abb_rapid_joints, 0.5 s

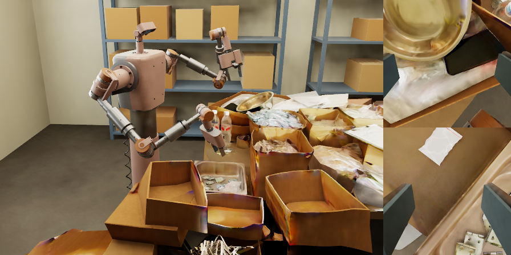R joints 145 -76 -128 -83 53 94 -10, 511 -124 124, 23 38 -89, 80 -60 -5, 54. L joints -152 -76 113 -120 -55 149 -14, 458 391 420, 28 2 -96, -67 -72 -21, 78. Camera 944 -1737 868, -32 88 -34, 94 34 0
T_ROB_R: MoveAbsJ [145.3,-75.6,-128.0,-83.3,53.2,94.1,-9.9], vmax, fine, tool0;
T_ROB_R: g_MoveTo 53.9;
T_ROB_L: MoveAbsJ [-151.8,-76.2,113.3,-120.0,-55.0,149.4,-14.1], vmax, fine, tool0;
T_ROB_L: g_MoveTo 78.0;

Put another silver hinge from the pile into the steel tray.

T_ROB_R: MoveAbsJ [149.6,-94.6,-131.6,-55.5,56.9,81.4,-35.6], vmax, fine, tool0;
T_ROB_R: g_MoveTo 52.8;
